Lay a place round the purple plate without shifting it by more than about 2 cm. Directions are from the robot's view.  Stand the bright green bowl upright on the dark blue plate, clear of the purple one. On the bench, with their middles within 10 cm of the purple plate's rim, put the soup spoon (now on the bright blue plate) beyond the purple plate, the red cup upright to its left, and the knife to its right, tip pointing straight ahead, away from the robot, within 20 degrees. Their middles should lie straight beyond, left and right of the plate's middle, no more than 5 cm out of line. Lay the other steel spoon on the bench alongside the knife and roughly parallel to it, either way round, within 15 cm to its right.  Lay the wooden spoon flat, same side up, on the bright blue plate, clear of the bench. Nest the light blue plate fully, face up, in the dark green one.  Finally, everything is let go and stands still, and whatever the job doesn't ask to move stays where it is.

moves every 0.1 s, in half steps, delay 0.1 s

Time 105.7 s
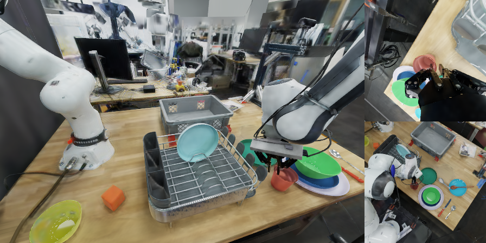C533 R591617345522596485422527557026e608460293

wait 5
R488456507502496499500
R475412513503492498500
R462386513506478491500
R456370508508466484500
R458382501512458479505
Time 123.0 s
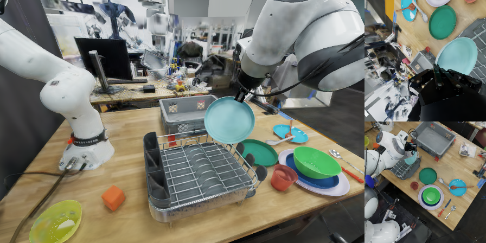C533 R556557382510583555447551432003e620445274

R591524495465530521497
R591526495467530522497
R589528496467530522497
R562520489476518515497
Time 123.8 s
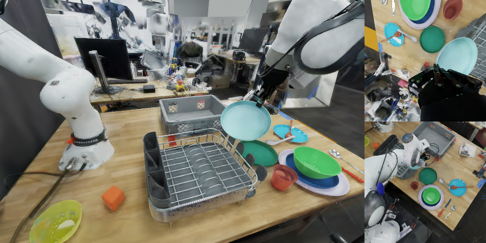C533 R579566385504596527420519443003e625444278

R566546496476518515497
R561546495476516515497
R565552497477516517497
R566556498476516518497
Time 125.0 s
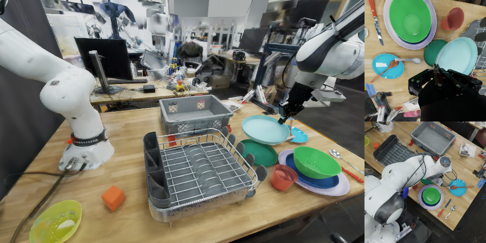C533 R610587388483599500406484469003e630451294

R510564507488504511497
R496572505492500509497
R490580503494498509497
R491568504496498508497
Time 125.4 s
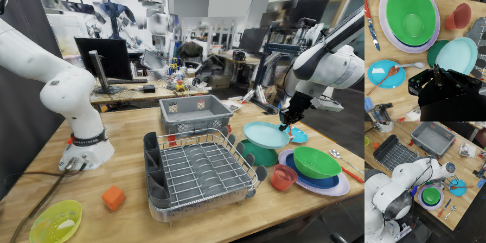C533 R615599388478597495406477475003e630458303

R496562508
R494554509
R493546510
R492540509
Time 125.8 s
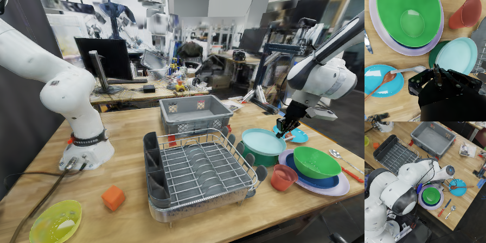C533 R615608388477597493406476476003e629463308

R492534509
R492528509
R493524508
R493522508
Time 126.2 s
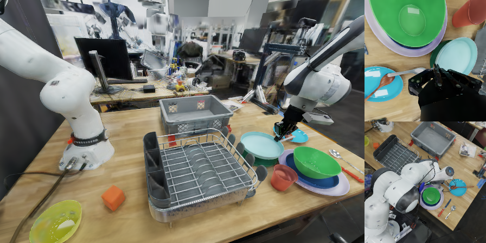C533 R615613388477597493406476476003e629466311

R492522506
R492522506
R492516506
R494510505
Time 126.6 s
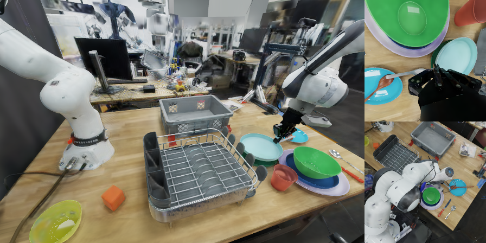C533 R615616388477597493406476476003e629468312

R494506505
R494502505
R492502506
R491502504
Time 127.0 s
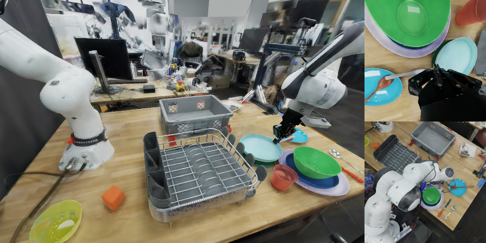C533 R615617389477597493406476475003e629469313

R495502504
hold
hold
hold
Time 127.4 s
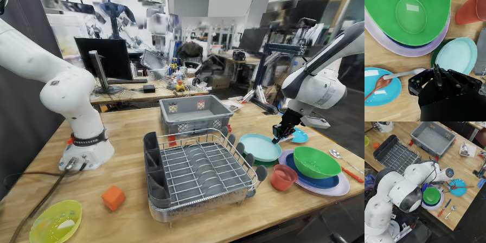C533 R614617389475597493407474475003e630469313

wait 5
R500512500
R500522500
R500522500
R500524500
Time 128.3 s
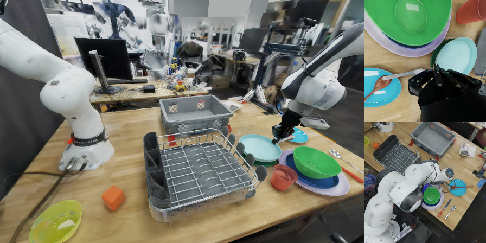C533 R614618389475597493407474475003e630469314

R500522503
R500520503
R500520503
R500520503
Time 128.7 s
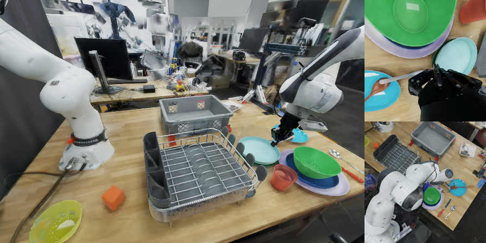C533 R614622389475597493407474475003e630472315

R500520503
R501514504
R501508504
R500504503
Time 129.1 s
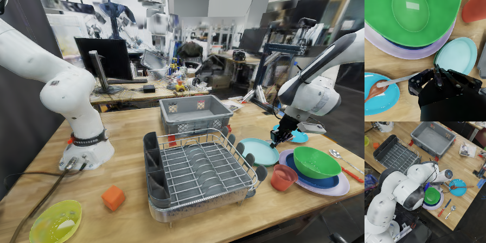C533 R614624389475597493407475475003e630474316

hold
hold
hold
R501500502500500500521
R501500502500500500521
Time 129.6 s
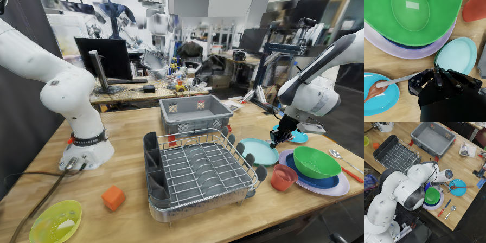C533 R614625389475597493407474475003e630474317

R500500500500500500520
R502500499500500500512
hold
hold
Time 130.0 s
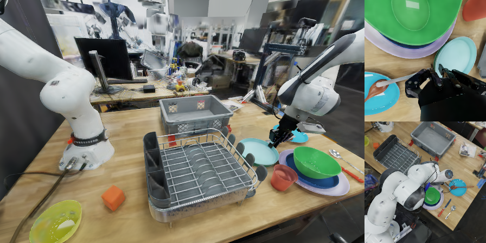C533 R614625390475597493407474475024e630474317

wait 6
R510456500
R520412500
R525368494499500498509
R528336477497500500509
R526322454494500499518
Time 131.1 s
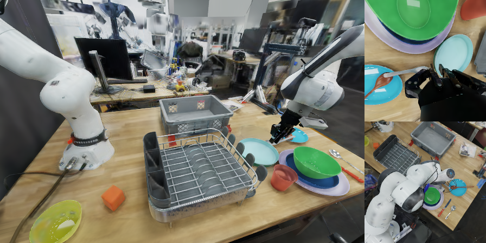C533 R616617393474597496407474474029e631470314

R518366447493502498511
R514372435492502496509
R510418440491502494500
R509448448491502494500
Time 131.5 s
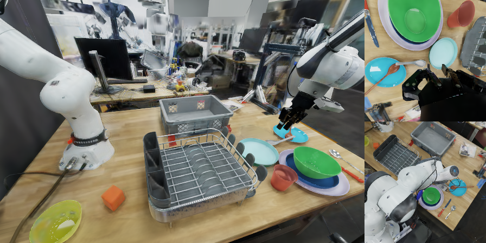C533 R618597391473596496408473473044e635458304

R507472460492504493500
R509486466492504493500
R509490471492504493500
R509490476494502495500
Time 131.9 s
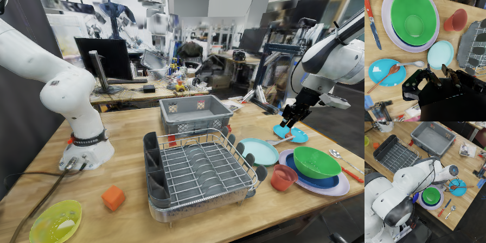C533 R618593388474596496407473473044e635454300

R505488479495502496500
R502486486
R501490492
R500494497
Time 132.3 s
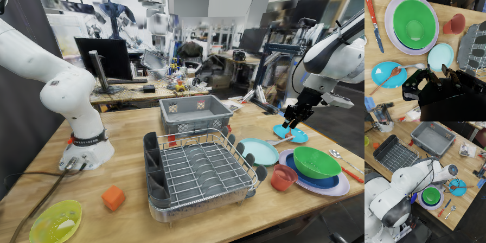C533 R619592386475597494407475475044e635453299

hold
R501504502
R501506502
R500504503
R500504503
R501504504
R501504504
R501504504
R501504504
R501504504
R501504504
R501504504
R501502504
R499502506
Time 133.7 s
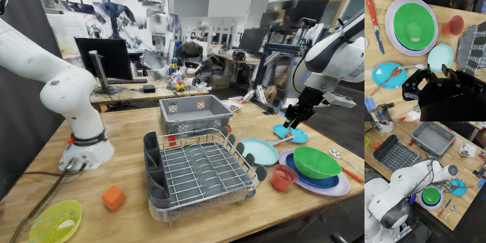C533 R619591385476597493407475475044e635453298

R499500506
R499500506
R499500506
R499500506
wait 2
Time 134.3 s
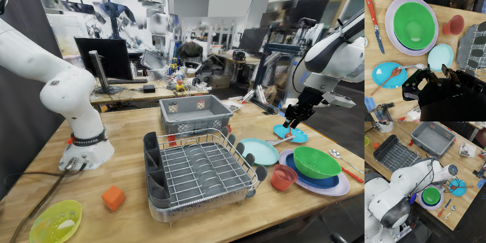C533 R619591385476597493407475475044e635453298

hold
hold
hold
hold
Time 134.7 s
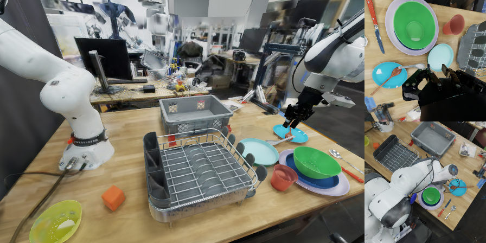C533 R619592386476597493407475475044e635453298

hold
hold
hold
hold
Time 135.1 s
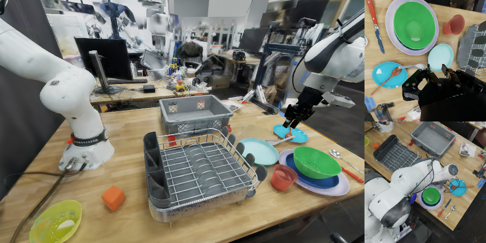C533 R619592386476597493407475475044e635453298

done
